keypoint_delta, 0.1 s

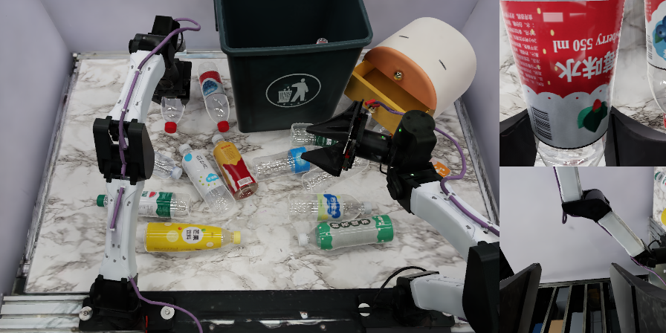R 120 693 440, -94 2 35, -6 98 -20, 70. L -205 900 701, 0 94 34, 100 0 -1, 53. Camera 974, 0 87 48, 100 0 0

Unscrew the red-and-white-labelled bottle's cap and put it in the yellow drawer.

R489493506504497505501498510 L545417443466481546499486519
